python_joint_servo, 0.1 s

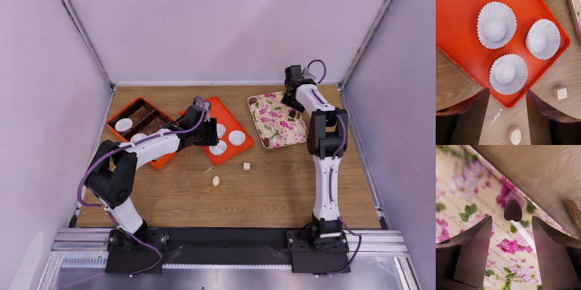R joints 5 137 116 -39 24 34, 561 -303 65, 50 -36 -79, -58 -81 1, 52. L joints -33 98 62 -11 -1 -25, 360 60 108, 60 -37 -71, -23 -93 29, 48. Camera -192 11 952, 53 2 -85, 1 -100 -2
right.servo_j([0.085, 2.384, 2.020, -0.677, 0.418, 0.598])
right.gripper.move(0.052)
left.servo_j([-0.583, 1.707, 1.088, -0.184, -0.015, -0.436])
left.gripper.move(0.048)

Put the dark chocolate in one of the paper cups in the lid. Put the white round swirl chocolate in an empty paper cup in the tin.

left.servo_j([-0.793, 1.674, 1.202, -0.631, -0.183, -0.592])
left.gripper.move(0.049)
